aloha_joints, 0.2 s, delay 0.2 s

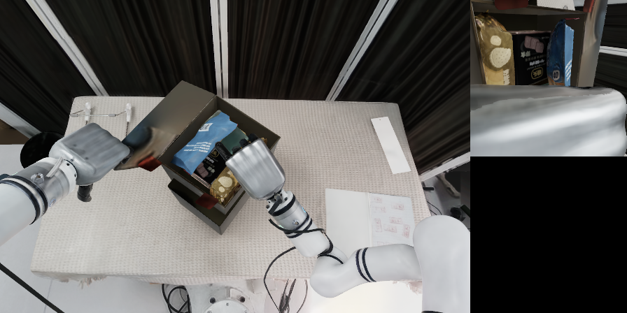R joints 64 -86 6 -102 -71 88 -47, 437 8 313, 44 62 -65, 36 54 76, 37, tips -19 96 114, -33 127 137, -31 81 79, -47 80 71, -69 77 75. L joints -36 -42 -99 -118 -86 70 160, 365 236 354, -22 12 -97, 85 -46 -25, 85, tips 11 78 134, 24 148 145, 27 77 83, 41 81 70, 58 76 64. Camera 210 1 861, 37 -2 -93, 1 -100 2
[-0.626, -0.729, -1.731, -2.061, -1.503, 1.217, 2.787, 0.84, 0.011, 0.078, 0.134, 0.024, 0.148, 0.145, 0.027, 0.077, 0.083, 0.041, 0.081, 0.070, 0.058, 0.076, 0.064, 1.118, -1.504, 0.100, -1.784, -1.232, 1.542, -0.813, 0.37, -0.019, 0.096, 0.114, -0.033, 0.127, 0.137, -0.031, 0.081, 0.079, -0.047, 0.080, 0.071, -0.069, 0.077, 0.075]

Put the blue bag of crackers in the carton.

[-0.626, -0.729, -1.731, -2.061, -1.503, 1.217, 2.787, 0.82, 0.011, 0.077, 0.135, 0.024, 0.148, 0.145, 0.027, 0.077, 0.083, 0.041, 0.081, 0.070, 0.058, 0.076, 0.064, 1.157, -1.331, 0.118, -1.991, -1.102, 1.458, -0.876, 0.44, -0.019, 0.097, 0.113, -0.033, 0.127, 0.137, -0.031, 0.081, 0.079, -0.047, 0.080, 0.071, -0.069, 0.077, 0.075]
